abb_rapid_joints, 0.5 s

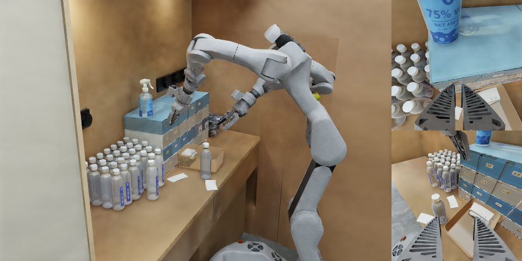R joints -117 -5 44 -151 11 -29 52, 260 -302 262, 67 36 -65, 48 -88 0, 77. L joints -58 0 124 -92 -154 7 41, 535 -198 297, 45 -28 -85, -47 -88 4, 15. Camera 124 1776 991, 13 -93 -34, -99 -14 0
T_ROB_R: MoveAbsJ [-116.9,-5.4,44.4,-150.6,11.4,-29.1,52.3], vmax, fine, tool0;
T_ROB_R: g_MoveTo 76.6;
T_ROB_L: MoveAbsJ [-58.0,-0.5,123.5,-92.3,-154.3,7.1,41.3], vmax, fine, tool0;
T_ROB_L: g_MoveTo 15.0;

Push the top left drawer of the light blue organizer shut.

T_ROB_R: g_MoveTo 76.3;
T_ROB_L: MoveAbsJ [-57.7,-0.9,123.6,-90.9,-154.3,7.9,40.8], vmax, fine, tool0;
T_ROB_L: g_MoveTo 16.1;
